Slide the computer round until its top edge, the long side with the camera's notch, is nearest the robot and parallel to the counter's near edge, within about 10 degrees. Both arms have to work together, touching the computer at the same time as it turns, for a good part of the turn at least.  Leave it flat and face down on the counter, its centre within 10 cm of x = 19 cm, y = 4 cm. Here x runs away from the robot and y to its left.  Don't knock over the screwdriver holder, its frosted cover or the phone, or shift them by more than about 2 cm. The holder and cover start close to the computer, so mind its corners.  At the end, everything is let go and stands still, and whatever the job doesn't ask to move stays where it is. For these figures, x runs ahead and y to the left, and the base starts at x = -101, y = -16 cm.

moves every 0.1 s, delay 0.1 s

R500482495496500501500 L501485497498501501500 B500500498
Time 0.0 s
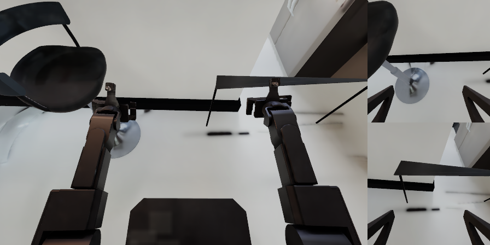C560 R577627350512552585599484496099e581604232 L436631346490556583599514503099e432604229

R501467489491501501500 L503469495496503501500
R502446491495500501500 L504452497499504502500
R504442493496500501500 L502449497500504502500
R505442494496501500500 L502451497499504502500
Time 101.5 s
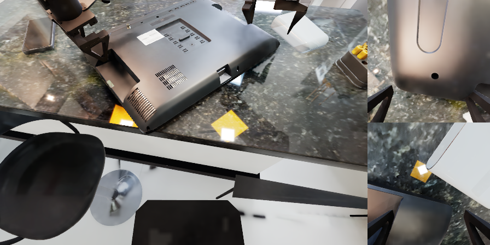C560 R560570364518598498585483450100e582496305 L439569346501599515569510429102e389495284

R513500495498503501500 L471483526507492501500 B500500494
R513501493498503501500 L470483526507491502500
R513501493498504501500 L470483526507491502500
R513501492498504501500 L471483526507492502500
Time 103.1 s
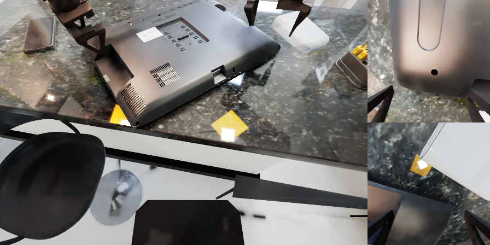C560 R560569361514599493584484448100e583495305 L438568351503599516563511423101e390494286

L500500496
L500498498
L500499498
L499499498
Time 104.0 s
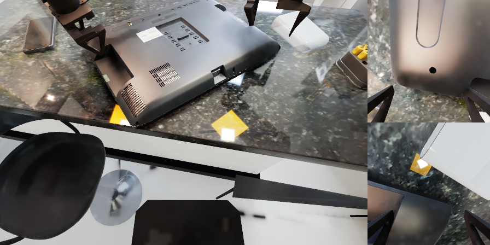C560 R559569361514599492584484448100e583495305 L438568350503599516565511425100e390494285

R498507501 L502507502
R499507496 L499505504
R500503494 L498502507
R500501493 L498501507
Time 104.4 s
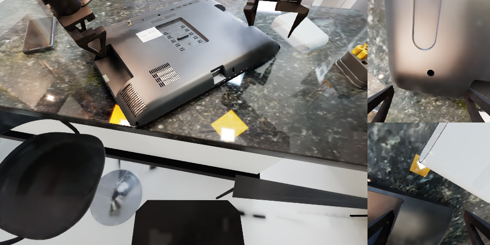C560 R560570362514599492583484447099e582496305 L438569350503599516564510424100e390495286

R502502493499500502500 L497501506501500501500
R504504492497500502500 L495500507501498501500
R505504492497501502500 L492499509502497501500
R505504492497501502500 L490497511502496501500e498504500
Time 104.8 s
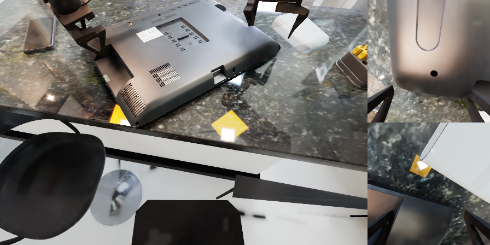C560 R560571361515599494584484448100e583496305 L438569351503599516563510423100e390495286

R506503491497502502500 L486493514504495502500
R508501491497502502500 L483490518505494501500
R508501491498502502500 L481489519505493501500
R509502491498502501500 L479488520506492501500
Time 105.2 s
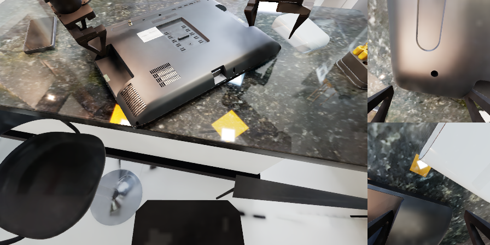C560 R560570361514599493584484448100e583496305 L438569351503599515562510423101e390496286

R509503491497502501500 L479488521506492501500
R509503491497502502500 L478488521506492502500
R509503491497502502500 L478488522506493502500
R509503491497502501500 L478488523506493502500
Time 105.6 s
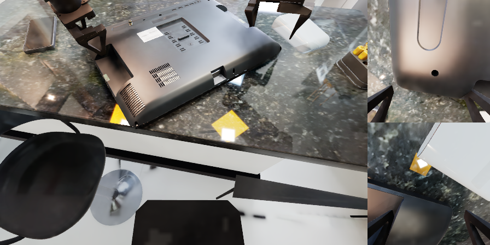C560 R560570360513599492584485448100e584496304 L438569352503599516562510422101e390496286

R509504491497503502500 L478488523506493501500
R508504490497503502500 L477487524506493501500
R506504489497502502500 L475487525506493502500
R505503490497502502500 L474487525506492502500
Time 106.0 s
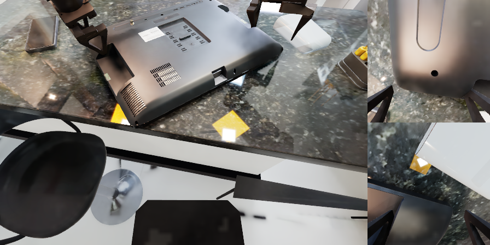C560 R561570359512599491583485446100e585496304 L439569353504599516560510420101e391496287

R506504489496502502500 L474487525506492502500
R507504490497502502500 L475487525506493502500
R507505489497502502500 L476487525506493502500
R508504489497502502500 L476487525506492502500
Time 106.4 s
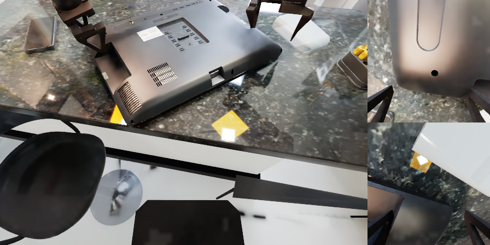C560 R560570358511599490583485446100e586496304 L438569354504599516558510419102e392496288

R507504489496502503500 L476487525506492501500
R507504489496502503500 L476487525506493501500
R507504489497503502500 L475487525506493502500
R507504490497502502500 L476487524506492502500
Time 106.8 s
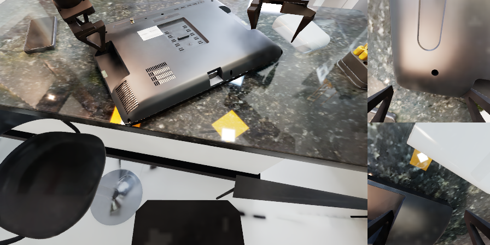C560 R560570356509599488583486446101e587496303 L438568356505599516556510418102e393496288

R505505490497501502500 L473487524506492502500
R504505489496502502500 L472487525506492502500
R504505489496502502500 L473487525506492502500
R505505489496502502500 L474487525506492502500
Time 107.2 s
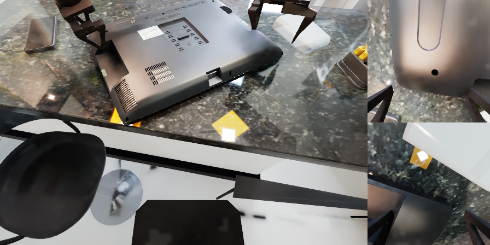C560 R560570355507599487583487445101e588496303 L438568357505599516555510417102e393496289

R506506488496502502500 L475487524506492502500
R506506488496502503500 L475487524506492502500
R506506488496502503500 L475487524506493502500
R505507488496502502500 L475487524506493502500
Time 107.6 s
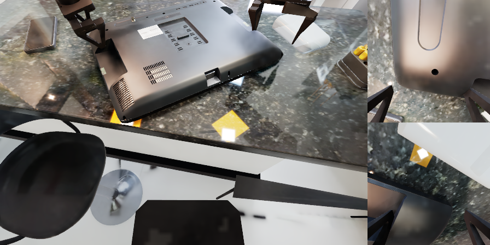C560 R560570354506599486582487444101e588496303 L438568359505599516553511416102e394496290

R503507491497501501500 L479494517504493502500
R502508493 L482499511502494502500
R501508494498500501500 L486503507501495501500
R501509495 L489505505500496501500
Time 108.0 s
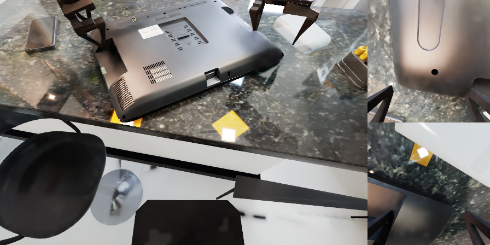C560 R560570354505599485582488444101e589496302 L438568359505599516552511415102e395496291

R501509495 L490505505501496501500
R500508497499500500500 L492505502501496501500
R500507499 L494505500500496501500
R499506501500499499500 L495505498500497500500
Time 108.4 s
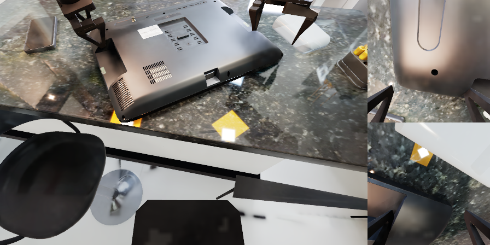C560 R560570354504599485582488444101e589496302 L438568359505599516552511415101e395496290

R499506503 L498505496
R499505504 L499506494
R500504505501500498500 L501506492
R500504505 L502505493
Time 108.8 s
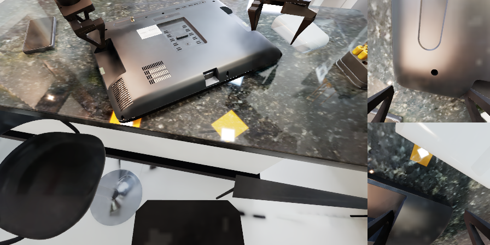C560 R559570355505599485582488445100e588496303 L437568359505598517555512418100e394496290

R498503503 L502504495
R498503502 L502504497
R498503502 L501504497
R498503502 L501504497
R498503502 L501504497
R498502501 L501503497
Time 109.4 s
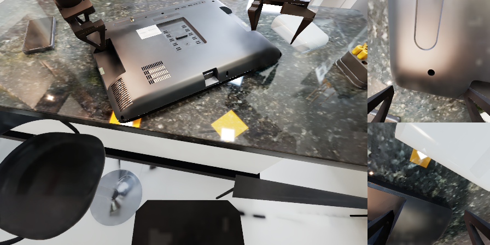C560 R559570355506599486582487444099e587496303 L437569358505598517555511418100e393496289

L501502498
hold
hold
hold
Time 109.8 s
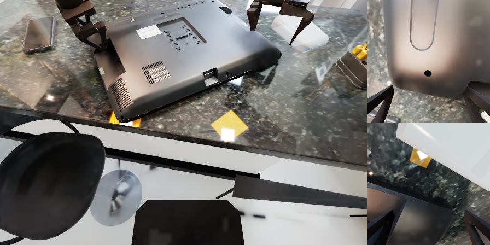C560 R559571355506599486582487445099e587497303 L438569357505599516555511417100e393496289

R498501503
R497500505
R498496504
R500492502
R503487501
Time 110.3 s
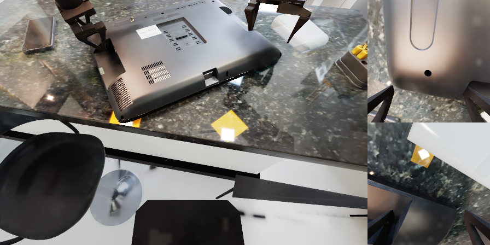C560 R558570356506599485582487445099e585496304 L438569357505599516555511417100e393496289

R502481502
R501472503
R500470502
R495479499504500505500
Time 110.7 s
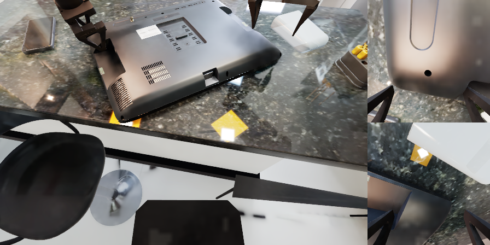C560 R558564356505599485582487444099e586493303 L438569357504599516555511417100e393496289

R490489497507501511500
R485495489505500516500
R488501487504501516500
R486500488505501516500
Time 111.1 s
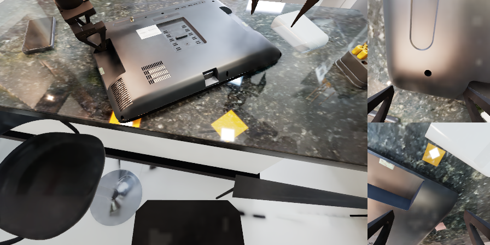C560 R554558357493600495582503442099e592494300 L438569357504599516555511417100e393496289

R484497488506499516500
R485496488506499516500e529543491
R486495488505500516500e525548491
R490499490508480510500
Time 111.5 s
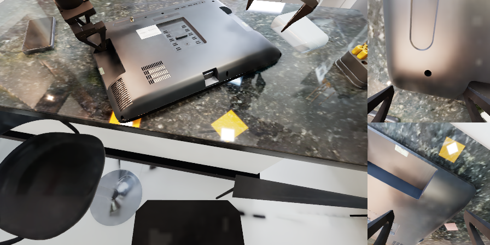C560 R549557355477597504579521442099e602505297 L438569357504599516555511417100e393496289

R498498493514460501500
R510496496517456495500
R510497496516456496500
R508501495515457496500
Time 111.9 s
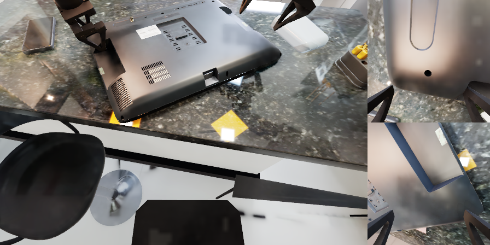C560 R544557354467594507594534490099e608509293 L438569357504599516555511417100e393496289

R508501496515457496500
R509500498514458497500
R511501501514459497500
R514502504514460497500e501494498
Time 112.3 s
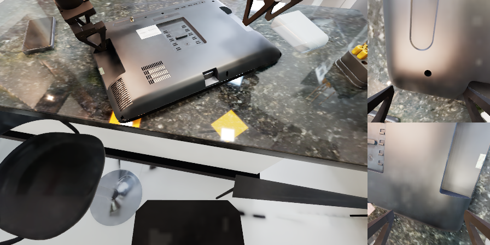C560 R543556352467594506576523561099e612508290 L438569357504599516555511417100e393496289

R513504504514461497500e497492501
R513501506515461496500
R506495506515459498500
R501497507502476496500
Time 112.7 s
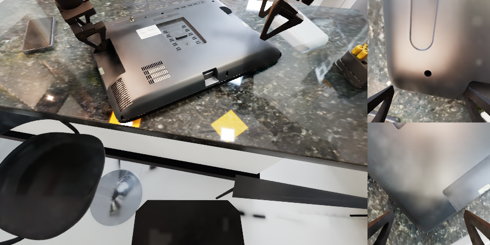C560 R547559351469595505513499599099e610507292 L438569357504599516555511417100e393496289

R500498505489494494500
R502502505487497491500e460471519
R503502505486497491500e454470519
R508510506493500492500
